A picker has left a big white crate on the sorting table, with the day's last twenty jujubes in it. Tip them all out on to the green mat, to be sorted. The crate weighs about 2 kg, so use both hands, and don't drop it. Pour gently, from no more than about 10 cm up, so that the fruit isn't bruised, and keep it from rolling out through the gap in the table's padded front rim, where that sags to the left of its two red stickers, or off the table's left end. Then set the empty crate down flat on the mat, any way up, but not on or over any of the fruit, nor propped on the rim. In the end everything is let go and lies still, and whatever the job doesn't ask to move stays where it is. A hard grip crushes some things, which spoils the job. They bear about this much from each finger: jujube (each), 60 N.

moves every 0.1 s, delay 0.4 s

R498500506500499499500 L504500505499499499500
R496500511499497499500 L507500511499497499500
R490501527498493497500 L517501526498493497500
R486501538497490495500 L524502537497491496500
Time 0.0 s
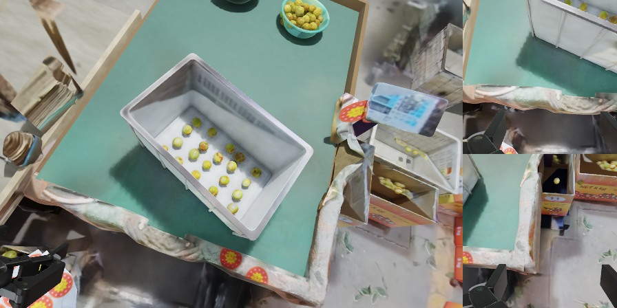C568 R621613204512589544597500474088 L445611253513589544597499474087

R481504553496487493492 L534505550495488494492
R479505558495486493492 L537506556495486493492
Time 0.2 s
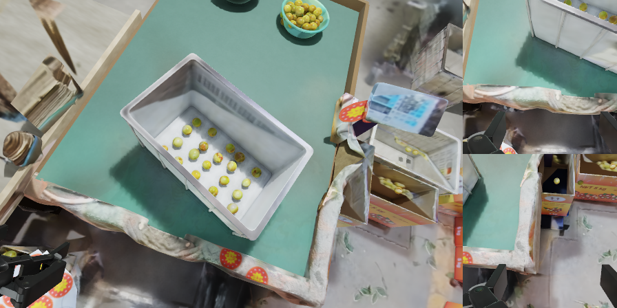C568 R621613205512589543597499475088 L446611254513589544597498476087

R478507562494485493489 L540508560495485492489
R478507562495485493500 L539509560495485492500
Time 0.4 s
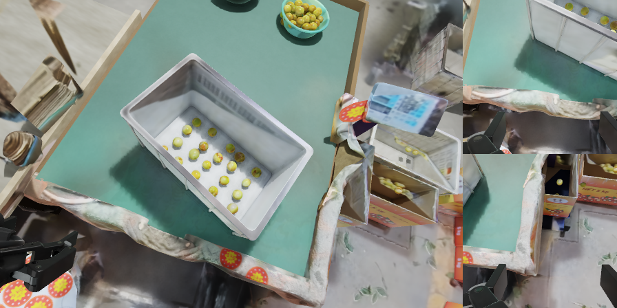C568 R618614212512590543598496481088 L450612260513589543598495481087

R478509562495485492493 L539511559494485493493
R477509562495485492500 L539512559494485493500
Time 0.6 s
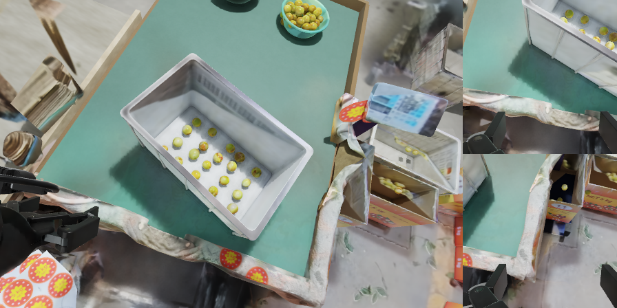C568 R614615222512590541599491490080 L457613270513590541599490490080

R477511561495485492493 L540513559494485493492
R478511562495485493500 L540513559495485493500
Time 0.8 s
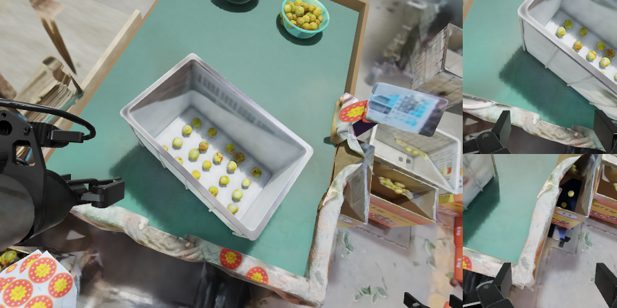C568 R610616233512591539599486500077 L464614282514591540599485500077

R478513562495485493493 L540514559495485493493
R478513562495485493500 L540515559495485493500
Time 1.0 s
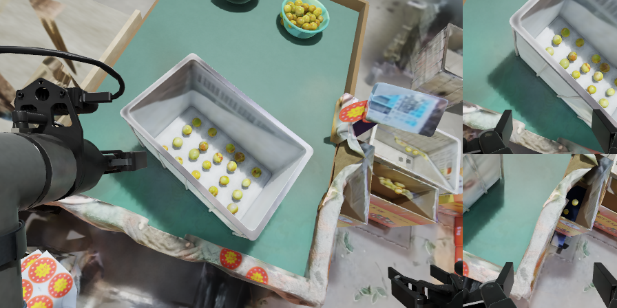C568 R606618244514592537598481510073 L471616293514592538598481510072

R478515561494485492492 L540517560494485493493
R478515561494485492495 L540518559494485493500
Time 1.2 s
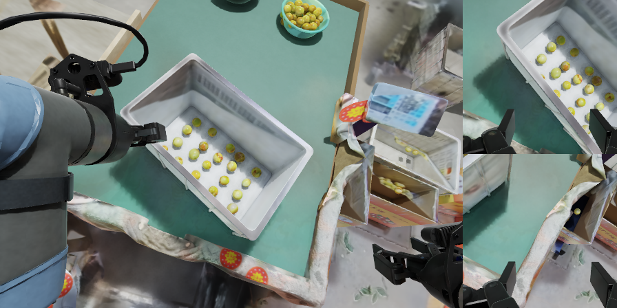C568 R602620255515592535595477520070 L478619304515592536595477520068

R477517562494485492492 L540519559494485493492
R477518562495485493500 L540519559494485492500
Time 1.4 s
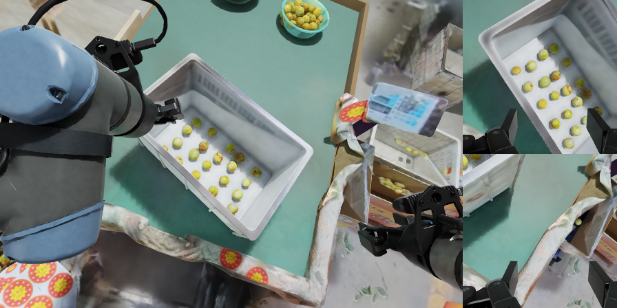C568 R597623267515593534592474530066 L485621315516592535592473530065

R478518562495484493493 L540520559494485492492
R478518561495484493500 L540521559494485492500
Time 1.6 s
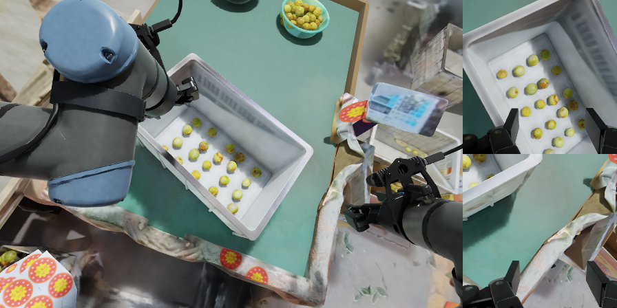C568 R593625278517593532587471539062 L492624326517593533587470540061

R479518557495486493493 L538521555495486493493
R480518554495487493500 L536520552495487494500
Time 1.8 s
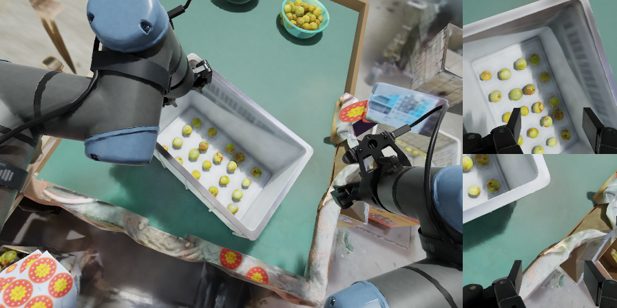C568 R589628289519593530581468548058 L499627337518593531581468549058

R484515544496489494495 L529517542496490495500
R487513537497491496500 L524515535496492496500
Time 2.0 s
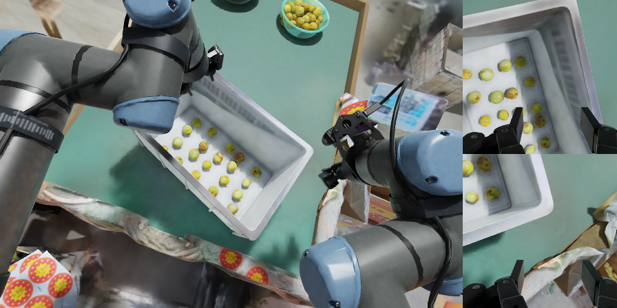C568 R585632300520594529574466558055 L506631348520593530574466558053

R491509523498494497500 L515511521498495497500
R494506516499496498500 L511508514498496498500
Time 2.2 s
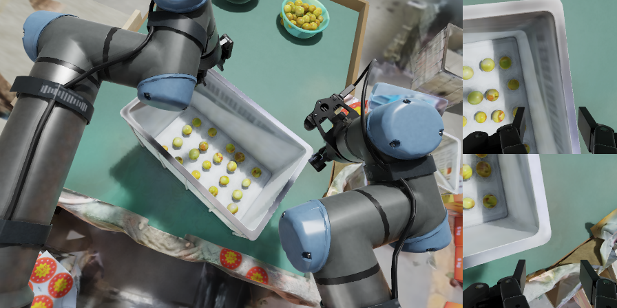C568 R581635310521594528568465564051 L512634358521593529567465565050

R497503506 L505505505
R499501503 L503503503
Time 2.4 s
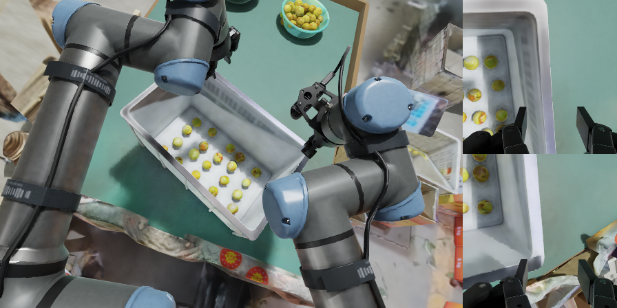C568 R578637317522593528563464569050 L516637365522593528563464569050

L501502500
hold
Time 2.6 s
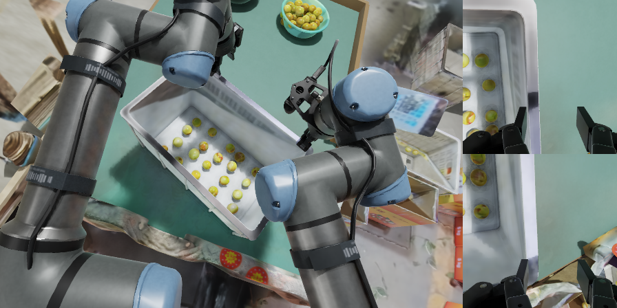C568 R577638320523593527560464571049 L518638367523593528560464571050

hold
hold
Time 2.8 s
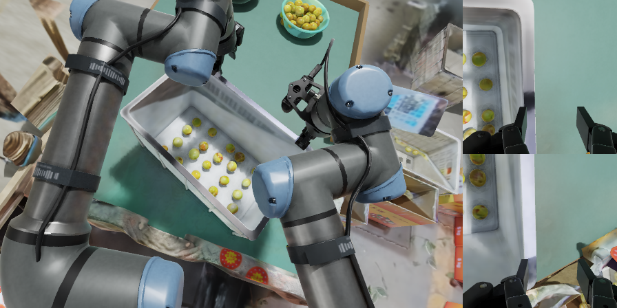C568 R577639321523593528560464572049 L519638368523593527560464572050

hold
R496505503499500501515 L499505502500500501513
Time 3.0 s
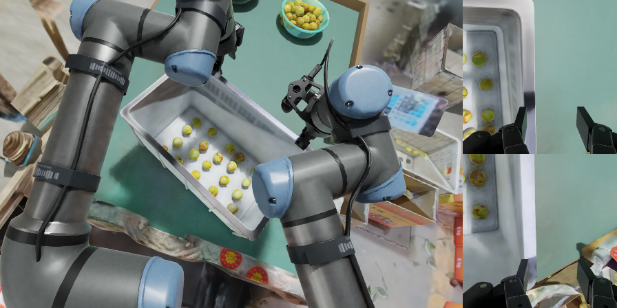C568 R577639321523593528560464572049 L519638368523593527560464572050

R493510505498500501515 L496510505499500501513
R488523508497501503514 L491523509498500503513
R486532510496501503500 L488533511496501503500
R489539508495501504500 L489540509495501504500
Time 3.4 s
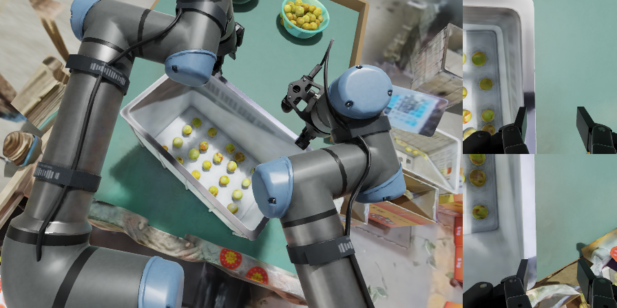C568 R577639321523593528560464572050 L519639368523593527560464572051

R493539505495500504500 L493539506495500504500
R498536501496500504500 L496535502496500504500
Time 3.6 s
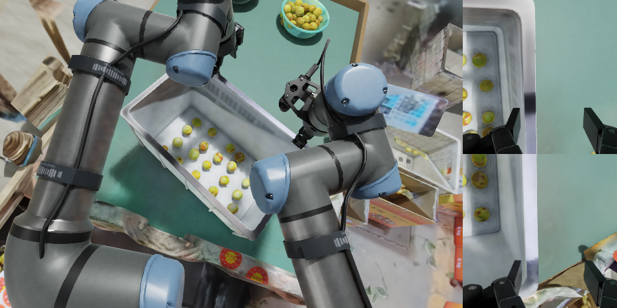C568 R575642323522594526560466572064 L518642370522594526560466572063

R500533500496500504500 L499532500497500504500
R500523499497501502500 L500522499498501503500
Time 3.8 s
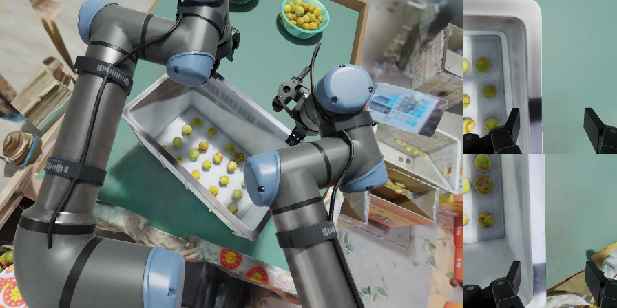C568 R572649324520595523561470573064 L516649371520595523561470573063

R500516499 L500516500
R500508499499501500460 L499507500499500501460
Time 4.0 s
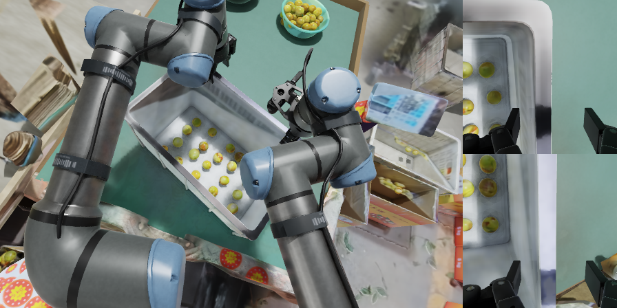C568 R572656325517596520562473574064 L515656372517596520562473574063

R500504500499500501460 L499503500499500500460
R500501500500500501460 L499500500499500500460
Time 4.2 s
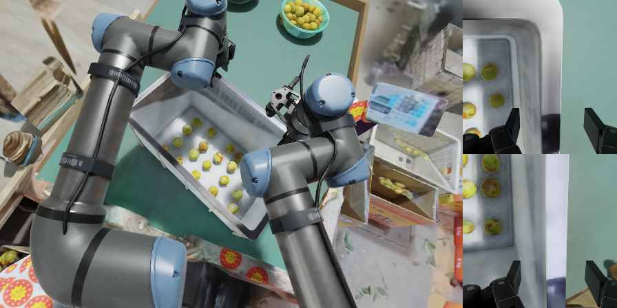C568 R572660325515597518563476574064 L515661372515597519563476574063

R501499500500500500460 L500499500500500500460
R501499500500500500470 L499499501500500500469
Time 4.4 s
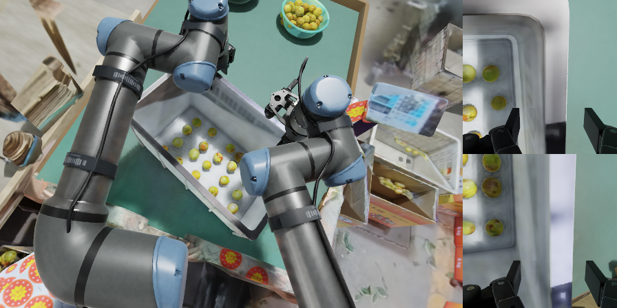C568 R572662324516597518563476574063 L515662372515597518563476574063

R500498499499500500476 L499500501500500500477
R499499500500500500478 L499499501500500500479
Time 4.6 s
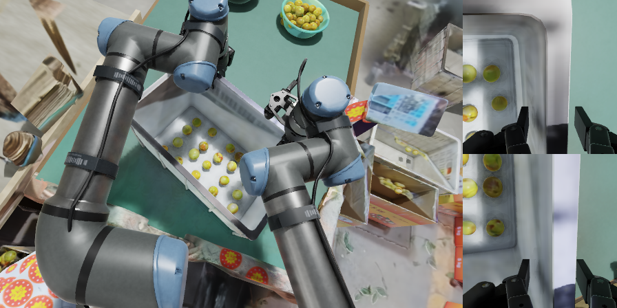C568 R572662325515597517563477574031 L515662372515597518563477574031

R500499500501500500478 L499499501501500500479
R500499501501500500478 L499499501501500500479
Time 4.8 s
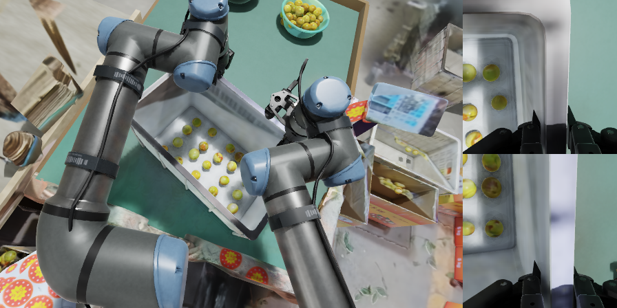C568 R572662324515597517563477574023 L515662372515597518563477574021

hold
hold
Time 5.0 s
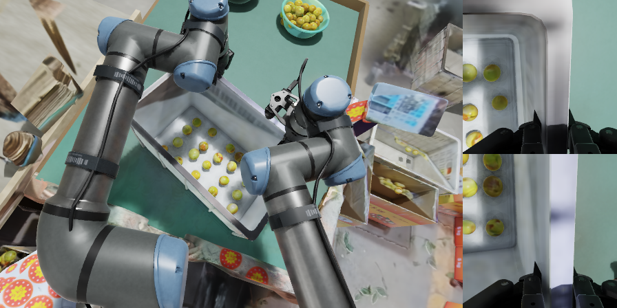C568 R572662324515597517563478574023 L515662372515597517563477574021

hold
hold
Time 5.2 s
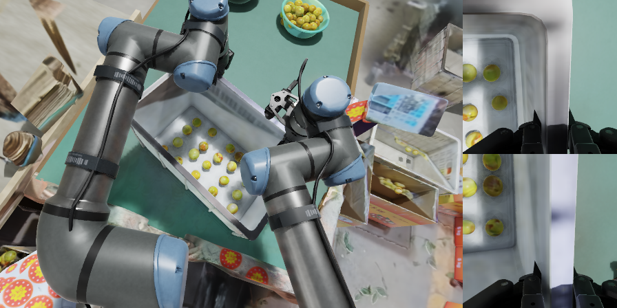C568 R572662324515597517563477574023 L515662372515597518563477574021

R497495498 L497495498
R495491495 L495491496
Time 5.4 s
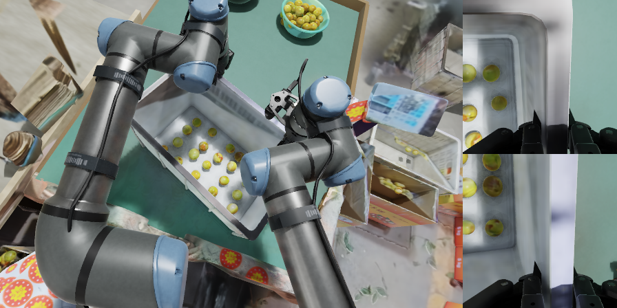C568 R572662324515597517563477574023 L515662372515597518563477574021

R488480487 L488479488
R483471482 L482471482
R472460470500500500480 L472459471500500500480
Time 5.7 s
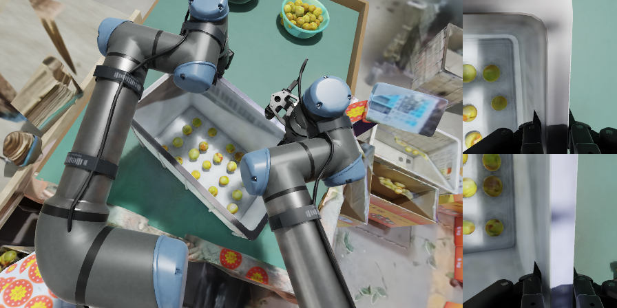C568 R572662324515597517563477574023 L515662372515597518563477574021

R467455464500500500482 L466453465500500500483
R470449467502500498485 L468447467502500498485
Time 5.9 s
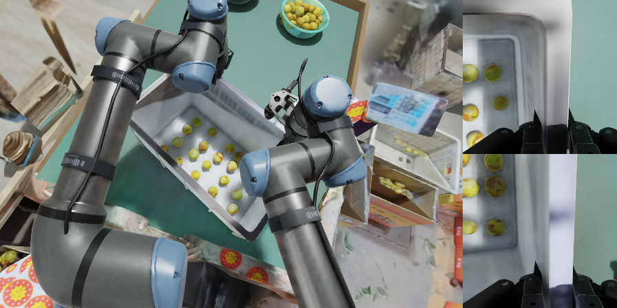C568 R570660323515597517563477574021 L514660370515597518563477574020

R478447476504499496490 L475445475505499496489
R496449499510497491492 L489447493511497490492
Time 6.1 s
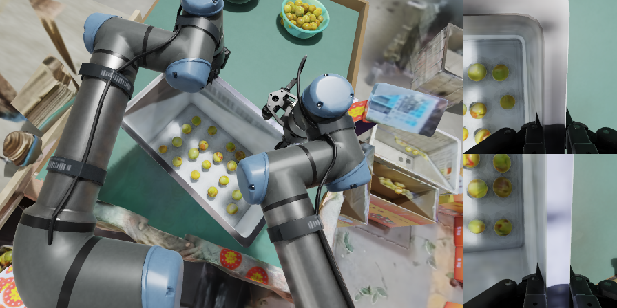C568 R566653318515597517563477574015 L510654365515597518563477574015

R507450515515495487492 L497449506516495486492
R519459532521492483493 L505459517521492483492
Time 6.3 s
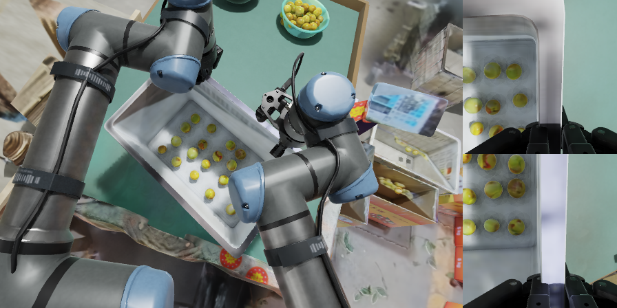C568 R559644311515597518563477574008 L503645358515597518563477574008

R522465536522491483492 L506465519522491483492
R524476542523490483492 L507476522523489483492
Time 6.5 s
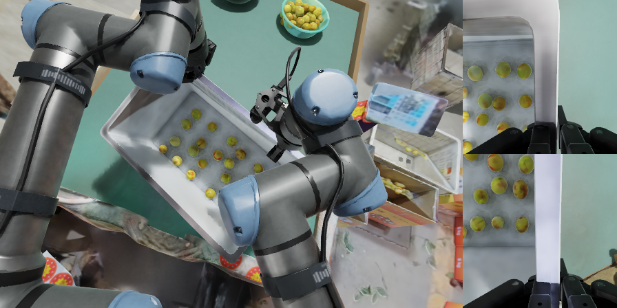C568 R557635309519596522561471574008 L500636355519596523561471574008

R525481546523489484492 L508481524524489483492
R525491547524489484492 L509491524524488484492
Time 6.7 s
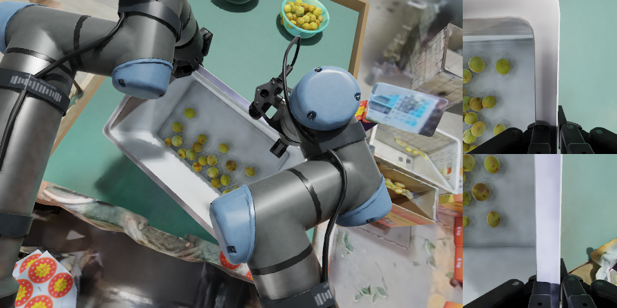C568 R560627315528589535554455572008 L501628359528589535554455572008

R525498548524489485492 L509496523525489485492
R524509547525489486492 L509505522525489487492
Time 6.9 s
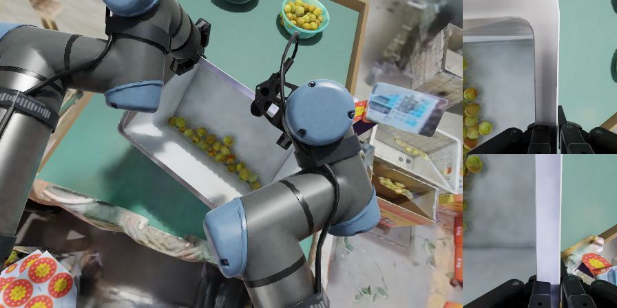C568 R564622323534580550543440567008 L503624363534580550543440567008

R523515546525489487492 L510514522525489487492
R520524540525491488492 L510522520525490488492
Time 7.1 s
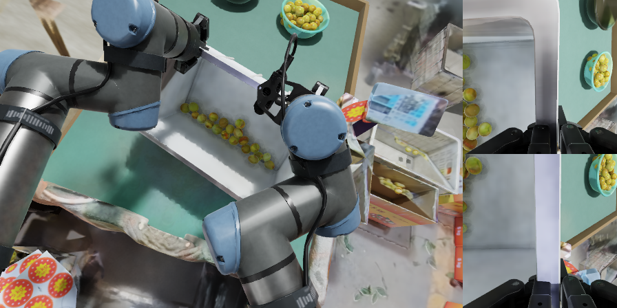C568 R568620332537567564532426559008 L504623367537568564532426560008

R518529536524492489492 L509527518525491489492
R513531526520494491492 L507529513521494492492
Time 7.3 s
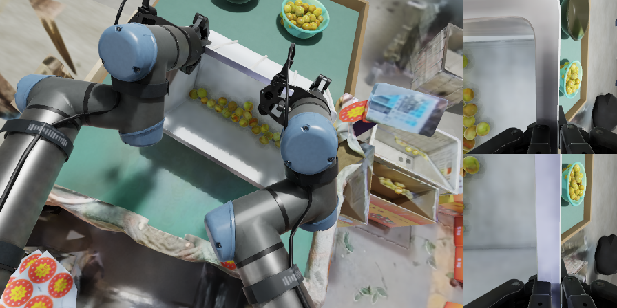C568 R572621341537553576521415548008 L505624372537553576521415549008

R510527520517495493492 L505525510517495494492
R506518511511498496492 L503516506512498496492
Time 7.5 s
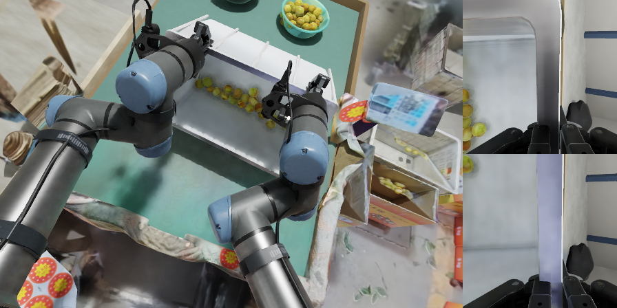C568 R576624349535537586512407535008 L507627376535537586511407535008

R504512507507499497492 L502509503508498497492
R503504502503500499492 L501502501504500499492
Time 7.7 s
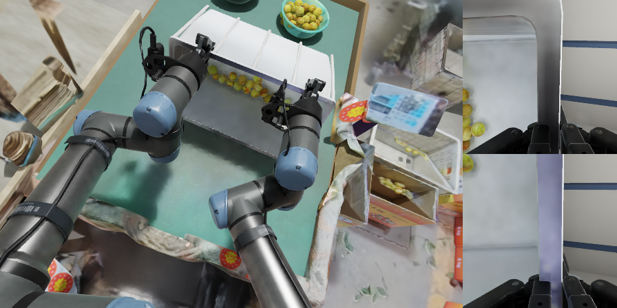C568 R578631354533522592505402522008 L509634378532522592504403522008

R502500500 L501498500
R502498500 L501495500
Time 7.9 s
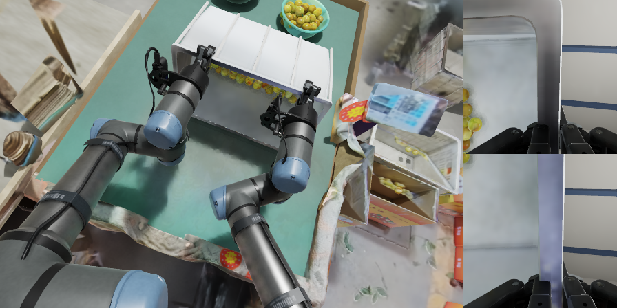C568 R579635357531513594501401513008 L509638380530514594501401514008

R501498500 L500496500
R501498500 L500496500
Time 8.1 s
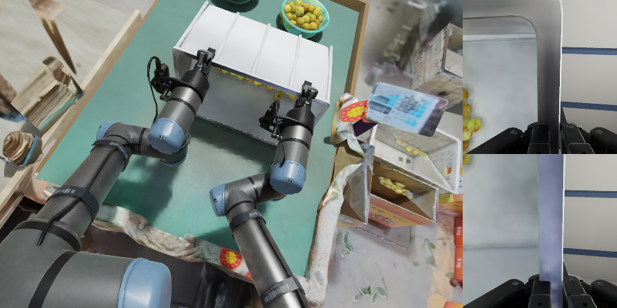C568 R579637358531511594500401511008 L509640380530511595500401511008

R501498500 L500496500
L500497500
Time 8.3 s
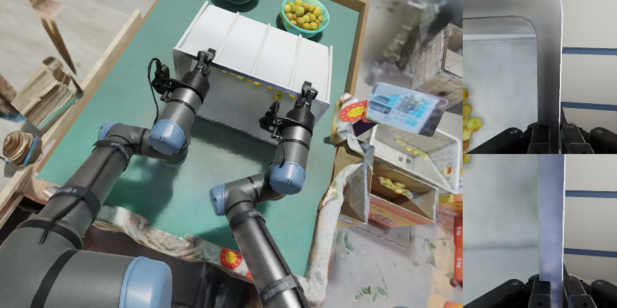C568 R579637357531511594500401511008 L509640380530511595501401511008

L500498500
hold
hold
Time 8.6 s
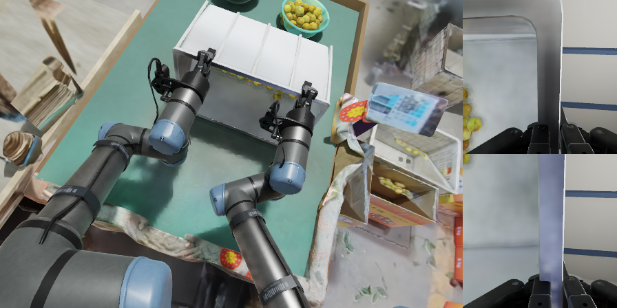C568 R579636357531510594500401511008 L509639380531510595501401511008

hold
R500499497502500499492 L499498498502500499492
